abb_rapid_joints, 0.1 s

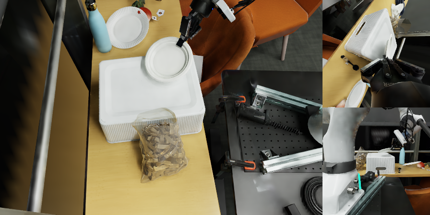R joints -20 21 -22 -117 65 112 -43, 539 -228 235, 45 61 -65, 41 51 76, 4. Camera 568 359 879, 3 -45 -89, -100 -6 -1
MoveAbsJ [-19.8,20.7,-21.8,-117.4,64.8,111.8,-43.1], vmax, fine, tool0;
g_MoveTo 4.1;

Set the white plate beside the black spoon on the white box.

MoveAbsJ [-17.8,19.7,-19.3,-121.5,67.8,114.5,-46.5], vmax, fine, tool0;
g_MoveTo 0.4;
